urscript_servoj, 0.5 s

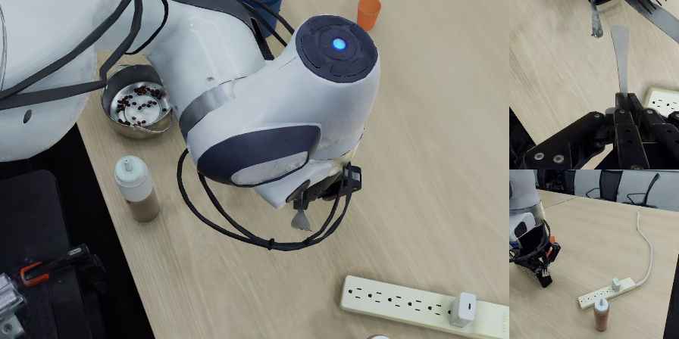R joints 13 4 -7 -133 3 137 113, 508 54 197, -2 3 -100, 94 -35 -3, 7. Camera 351 -242 998, 13 40 -91, 95 -31 0
servoj([0.2240, 0.0744, -0.1289, -2.3244, 0.0597, 2.3845, 1.9635])
rq_move(234)

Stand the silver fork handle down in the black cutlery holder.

servoj([0.3589, 0.2015, -0.0543, -1.9795, -0.2059, 1.9542, 2.2131])
rq_move(254)
